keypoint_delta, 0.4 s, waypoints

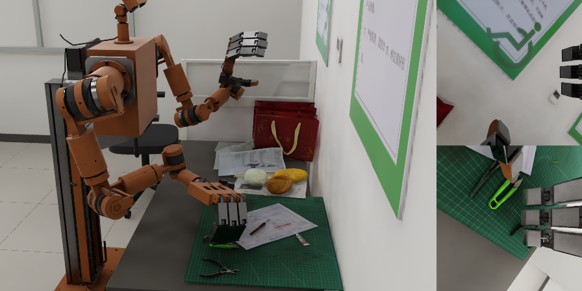R 29 825 1432, -8 100 -1, 30 3 95, 35, tips -135 -54 130, -134 -95 127, -112 -123 126, -89 -148 113. L 168 457 2171, 92 38 -8, 37 -92 -6, 121, tips -131 38 143, -217 178 106, -191 209 105, -162 233 93. Camera 866, 0 34 94, 100 0 0

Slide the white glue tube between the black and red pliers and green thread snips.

R583496527522499491470500485t500500500m499500500r499499500 L501499502500501501500501502t500499500i501499501m501499501r500500500
